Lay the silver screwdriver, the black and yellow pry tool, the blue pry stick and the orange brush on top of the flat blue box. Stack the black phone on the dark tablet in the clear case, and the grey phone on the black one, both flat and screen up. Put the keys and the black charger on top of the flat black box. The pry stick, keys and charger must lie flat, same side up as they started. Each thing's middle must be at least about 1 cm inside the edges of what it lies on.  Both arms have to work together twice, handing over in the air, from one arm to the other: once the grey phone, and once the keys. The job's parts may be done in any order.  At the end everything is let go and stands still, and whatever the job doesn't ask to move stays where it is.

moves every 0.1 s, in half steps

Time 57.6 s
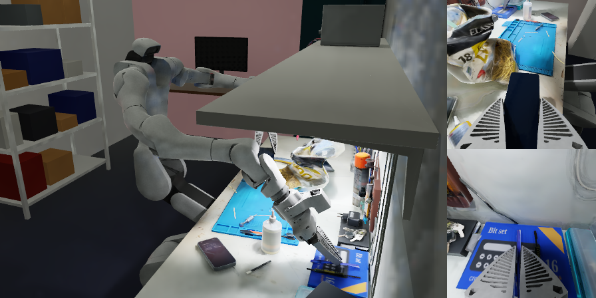C520 R581664473565575485476501403007e453594522 L551656668501575434400500499071e473570753 E500530

R500508500500498500514 L594508582504478499490
R501500497498500501512 L614496563501474496490e529518487
R503498497 L626488547498472494490e536528482
L632484526494468495490
L642478519494466495490
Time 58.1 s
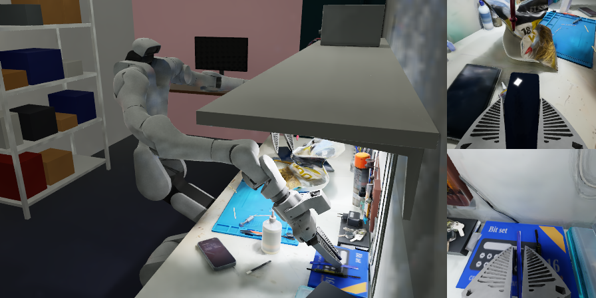C520 R581665473565575486477501403019e453594522 L577661683516577438403499474071e481575749 E500530

L645478516494464494490
L648476513494462494490
L631490510494466495490
L619492507492470496490
L576516502494482495490
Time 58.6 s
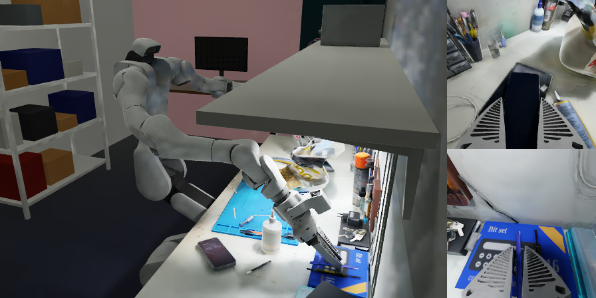C520 R581665473565575485477501403019e453594522 L607662689535574443415500448071e493581740 E500530

L540534494497492497490
L514536491e516504485
L510520491e512496492
L512498498499500496521
L508494500499500496521
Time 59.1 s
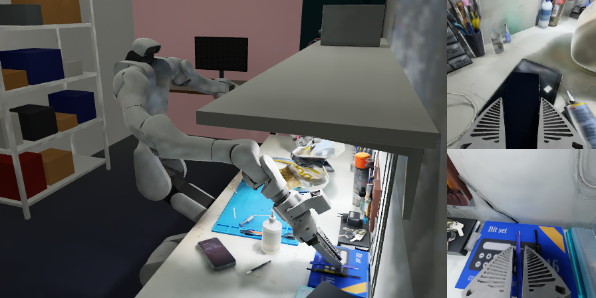C520 R581665473565575485477501403019e453594522 L610670688536574443416500446079e497582737 E500530

L506494498499500498520
L503494497
L503494497
L503494497
L503496497
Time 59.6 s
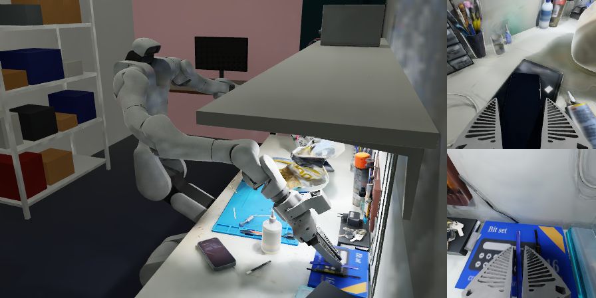C520 R581665473565575485477501403019e453594522 L610669688537574443416501446091e497582737 E500530

L501498497
hold
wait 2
R500478500 L500478500
R500454500 L500456500
R499436536 L486440523
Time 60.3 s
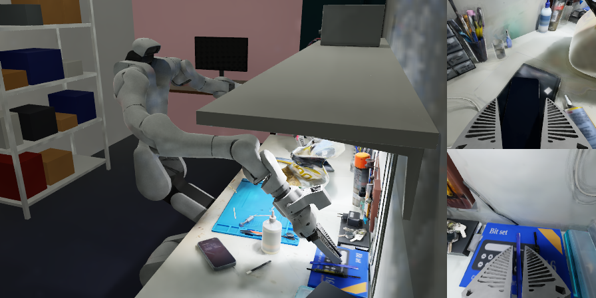C520 R581659474564575485476500403019e452593521 L610663688537573443416501446091e496580739 E500530

R497432572501498497500 L474432544
R488462604500492500521 L469462549
R485482614501492502521 L473488540
R477492620503492501512 L481502520
R473494622503494501500 L492502507
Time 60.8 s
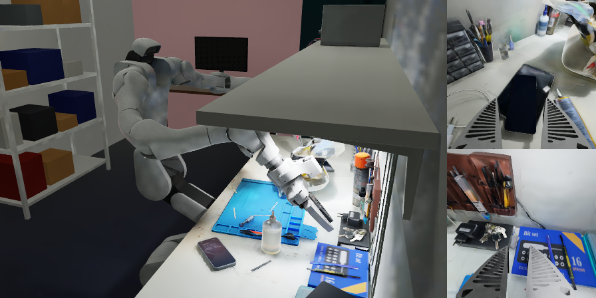C520 R579649500566574487480501402039e445597520 L606655697537574443416501446091e490575744 E500530

R455504617501494502500
R441508613500492500500
R419516596500494500500
R408518583500496500500
R395526566
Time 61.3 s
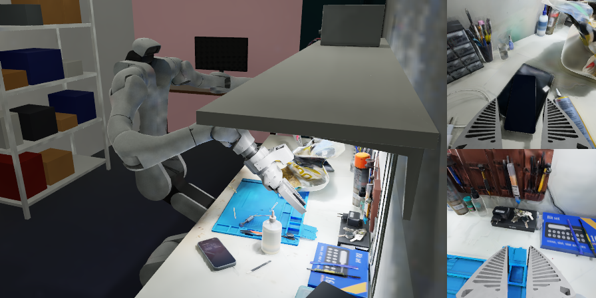C520 R562649524567573490484500401039e430604520 L605655697537574443416501446091e490575744 E500530

R387528554501496504500
R382532532502498508500
R385534515501500510500
R391536498502502512500
R392536489502502514500
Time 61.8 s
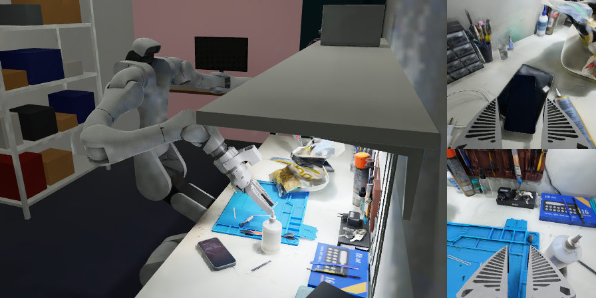C520 R537652527564576490484501401039e407600515 L605655697537574443416501446091e490575744 E500530

R400540481503502516500
R404546480503502518500
R435546485505502515500e473514513
R466546492504502511500e495520510
R490522495
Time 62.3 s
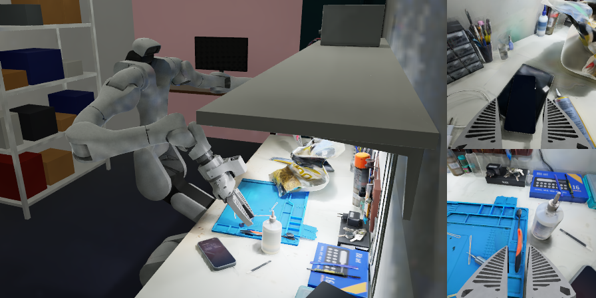C520 R522660522556582490482501402039e397598516 L605655697537574443416501446091e490575744 E500530

R499502496
hold
hold
R513512496501500502495
R525524494501500502495
R540518486
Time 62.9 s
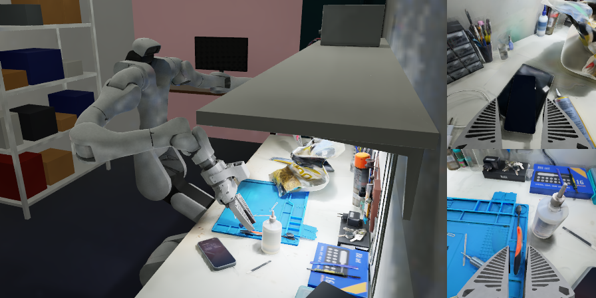C520 R524666522554583490482501402034e400599516 L605655697537574443416501446091e490575744 E500530

R540518488e528530510
R529516493e517532516
R513518502
R503516503
R499512503
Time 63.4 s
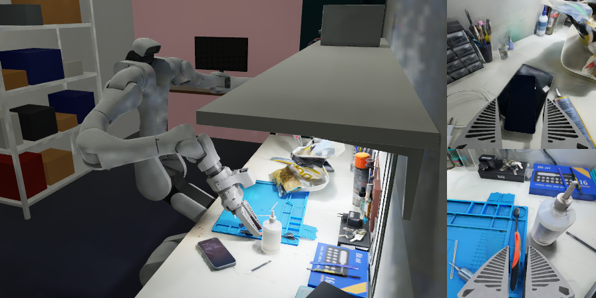C520 R529670520556583490482500402034e403604518 L605655697537574443416501446091e490575744 E500530

R501506502502500499466
R501504502502500499466
R501502502500500500487
R500502500500500500489
R498502501500500500489
